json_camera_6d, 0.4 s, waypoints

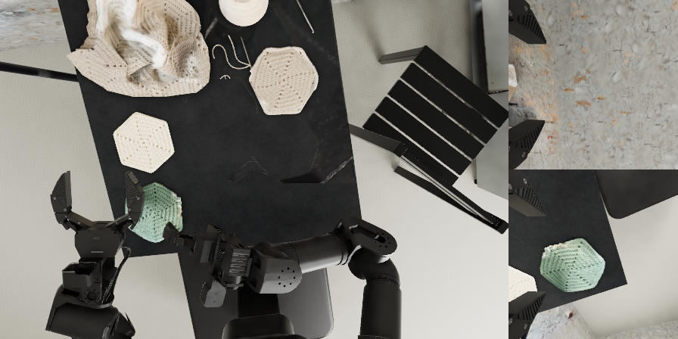R -178 147 1136, -50 -25 83, -83 -12 -54, 108. L -291 -11 800, 1 -98 -19, 100 0 5, 108. Camera 1194, 3 19 -98
{"right": {"position": [-0.178, 0.147, 1.136], "rotation": [-0.228, 0.962, 0.148, -0.835, -0.115, -0.539], "gripper": 0.108}, "left": {"position": [-0.291, -0.011, 0.800], "rotation": [0.053, 0.187, -0.981, 0.999, 0.003, 0.054], "gripper": 0.108}}

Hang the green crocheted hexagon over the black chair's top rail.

{"right": {"position": [-0.199, 0.159, 1.139], "rotation": [-0.147, 0.973, 0.180, -0.869, -0.040, -0.494], "gripper": 0.108}, "left": {"position": [-0.292, -0.011, 0.800], "rotation": [0.055, 0.185, -0.981, 0.998, 0.003, 0.057], "gripper": 0.108}}
